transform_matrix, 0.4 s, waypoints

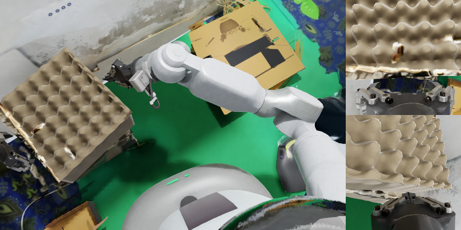R 561 114 365, 40 63 -67, 68 29 67, 0. L 434 406 368, 22 -11 -97, -90 -40 -16, 97. Camera 135 46 1245, 26 -10 -96, -36 -93 0
right matrix: -0.618 0.679 0.397 0.561 0.723 0.293 0.625 0.114 0.308 0.674 -0.672 0.365; gripper: 0.000
left matrix: 0.369 -0.903 0.221 0.434 -0.911 -0.399 -0.106 0.406 0.184 -0.162 -0.970 0.368; gripper: 0.097

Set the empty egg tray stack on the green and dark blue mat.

right matrix: -0.633 0.678 0.374 0.541 0.703 0.301 0.644 0.145 0.324 0.671 -0.667 0.355
left matrix: 0.345 -0.912 0.222 0.442 -0.917 -0.378 -0.128 0.378 0.200 -0.160 -0.967 0.358
